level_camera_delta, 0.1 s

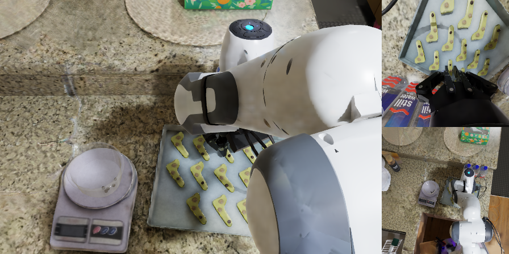R 103 782 528, 0 100 1, -89 1 -45, 21. Camera 812, 2 80 60, 100 -2 0

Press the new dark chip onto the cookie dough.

R500500498499500500500
